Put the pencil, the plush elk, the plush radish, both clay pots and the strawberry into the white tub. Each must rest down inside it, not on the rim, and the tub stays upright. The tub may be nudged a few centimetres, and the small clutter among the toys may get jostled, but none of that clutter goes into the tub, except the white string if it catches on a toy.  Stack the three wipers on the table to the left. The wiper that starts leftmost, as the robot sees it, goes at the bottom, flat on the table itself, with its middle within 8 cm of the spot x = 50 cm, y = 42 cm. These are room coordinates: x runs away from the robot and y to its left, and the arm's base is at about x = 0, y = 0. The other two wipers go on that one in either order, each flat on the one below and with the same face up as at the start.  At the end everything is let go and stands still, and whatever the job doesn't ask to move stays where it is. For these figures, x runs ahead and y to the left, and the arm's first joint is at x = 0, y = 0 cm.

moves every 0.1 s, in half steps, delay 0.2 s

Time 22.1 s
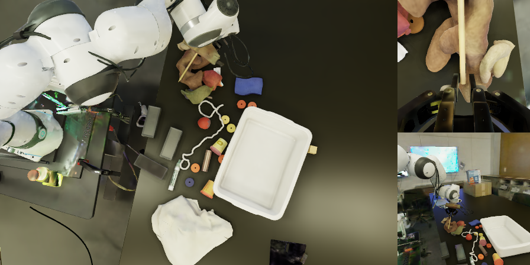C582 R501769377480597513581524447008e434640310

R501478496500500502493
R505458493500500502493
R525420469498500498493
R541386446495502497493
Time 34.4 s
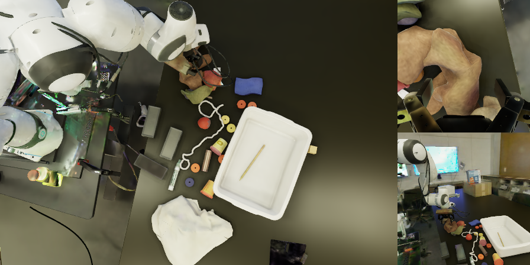C582 R484775362498600499584501445087e426624312

R522538510
R522534510
R522528510
R522522510
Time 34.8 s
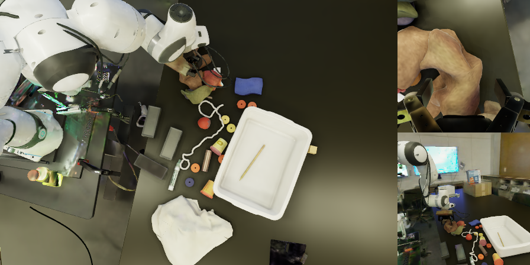C582 R484777362498600499584501445087e426626313

R522520510
R522518510
R518518509
R511516506
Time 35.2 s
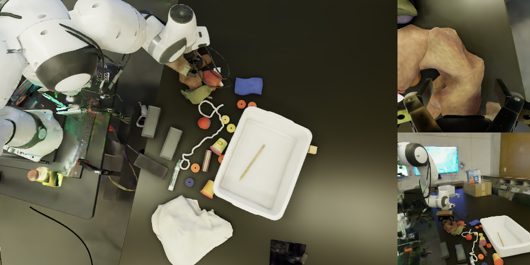C582 R486779363499600500583501445087e427628313

R507510503
R502502502
hold
R500494500
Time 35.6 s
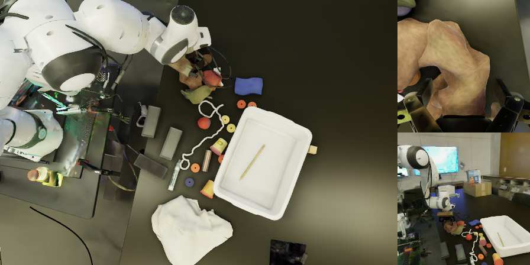C582 R487781363500600500583500445087e428630314

R498494498
R498496498
R495496497
R495496497
R495496497
R495496497
R495496497
R495496497
R495496497
R495496497
R495496497
R495496497
R498498498
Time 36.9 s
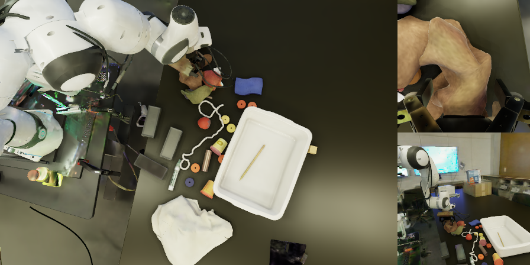C582 R488781364500600500583500445087e428630314

hold
hold
hold
hold
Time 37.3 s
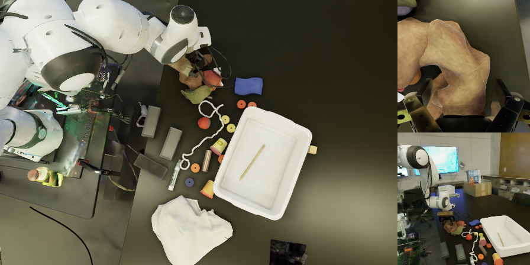C582 R487781363500600500583500445087e428630314

R500500500500500502460
R500500500500500502460
R500500500500500502460
R500500500500500502460
R500500502500500502460
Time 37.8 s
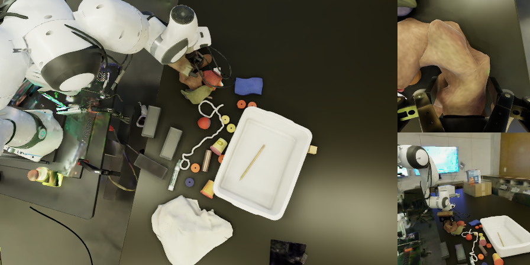C582 R487781363500600500583500445068e428630314

R500502502500500502460
R500502502502500500460
R500502502502500500460
hold
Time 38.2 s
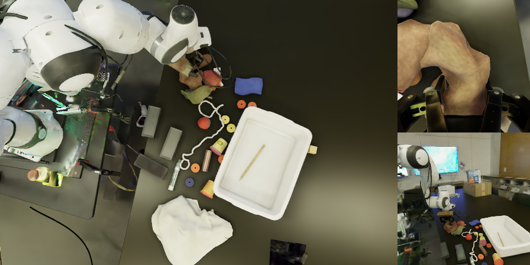C582 R487780363500600500583500445054e428630314

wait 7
R500482502
R500464502
R500432500
R500402498
R496358491
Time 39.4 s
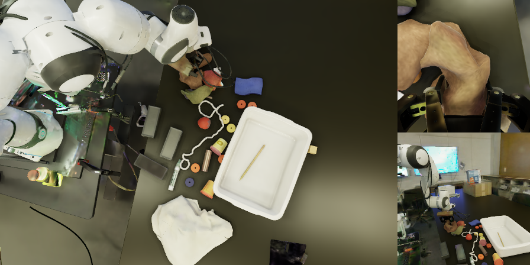C582 R487779364500600501583500444054e427628313

R491326485
R500314457494504503490
R511314429494508503490
R530356385496512503490
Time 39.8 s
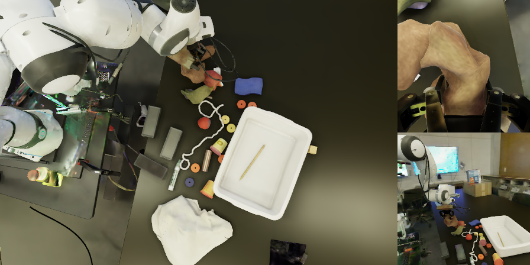C582 R490763365501600502583500444054e423619309

R546398353497516505490
R557446333497520505490
R564476328499524504490
R569492333499526504490
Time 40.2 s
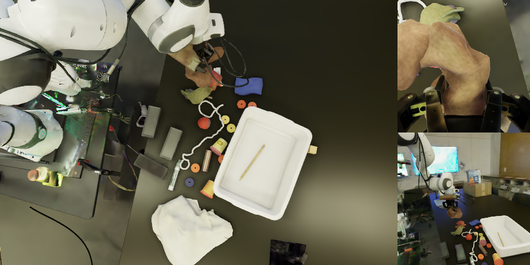C582 R497742351501600501579499439054e416607300

R570494339499526504490
R578492346498528502490
R587492350500528502490
R593496351501528504490
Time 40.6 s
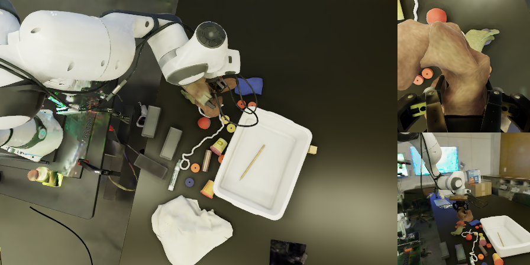C582 R508740323501600500570500428054e417606291

R595500351501528504490
R599502350501528504490
R601504350501528504490
R603506351501526504490
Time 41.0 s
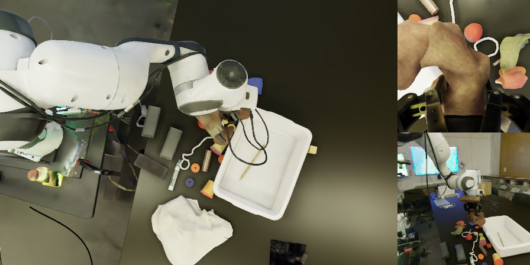C582 R519739299501600500558499418054e421609284

R605508351501526504490
R602532355501524504490
R601556362500522502490
R585604395502516502490
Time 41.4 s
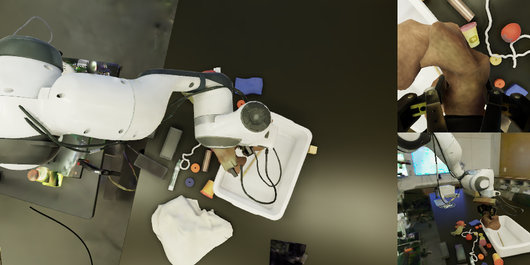C582 R531739274501600500545499411054e427617276

R568642429502510502490
R549656467
R539654491
R535626502
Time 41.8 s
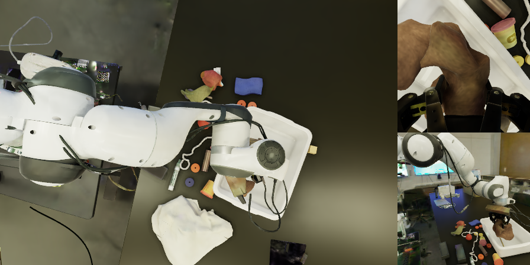C582 R540753257500600501537501407054e434632270

R533600504
R531568503
R529546501
R527524501
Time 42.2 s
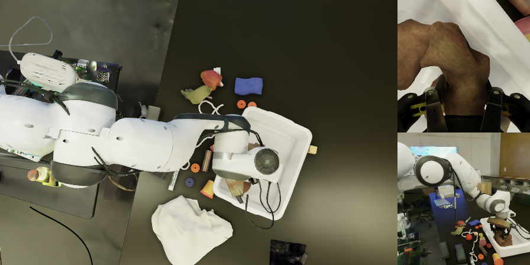C582 R541773257499600502536502407054e439648269

R525510502
R521502502
R519498503
R515498503
